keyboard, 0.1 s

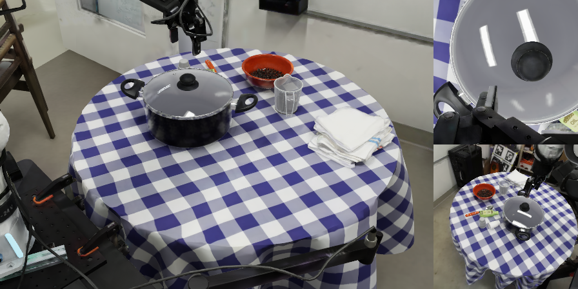R -83 640 1196, -1 100 0, -65 0 76, 84. Camera 884, 0 62 78, 100 0 0

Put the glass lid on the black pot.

-
